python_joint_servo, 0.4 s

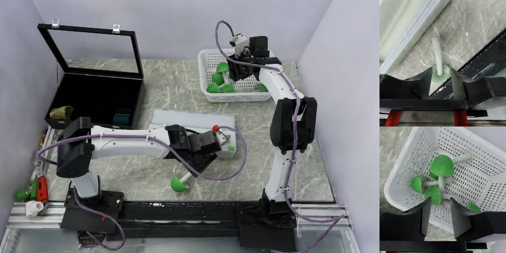R joints 11 118 100 -26 -15 -20, 529 -174 155, 63 38 -68, 57 -82 6, 41. L joints -72 98 75 -45 -11 -26, 126 -39 113, 28 -29 -92, -70 -71 1, 41. Camera -191 -28 939, 50 2 -87, 8 -100 2
right.servo_j([0.184, 2.066, 1.744, -0.458, -0.265, -0.343])
right.gripper.move(0.041)
left.servo_j([-1.261, 1.717, 1.303, -0.787, -0.186, -0.451])
left.gripper.move(0.041)

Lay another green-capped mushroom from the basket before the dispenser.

right.servo_j([0.194, 2.088, 1.704, -0.342, -0.246, -0.358])
right.gripper.move(0.042)
left.servo_j([-1.258, 1.714, 1.277, -0.758, -0.228, -0.532])
left.gripper.move(0.042)
